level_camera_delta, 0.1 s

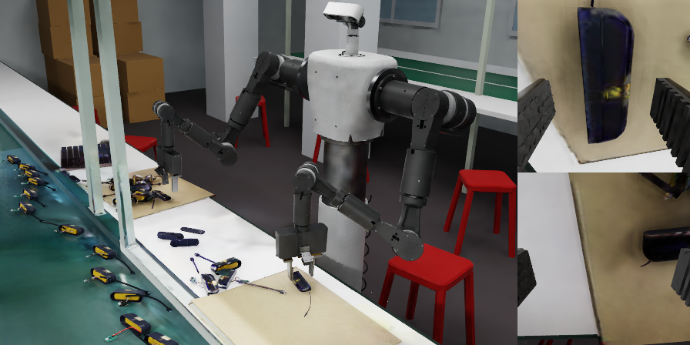R -340 784 2012, -1 100 0, -54 0 84, 80. L 121 830 1430, 0 100 0, -95 0 -32, 57. Camera 872, 0 34 94, 100 0 0

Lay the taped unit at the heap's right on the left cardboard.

R499500502 L498486501500500501499
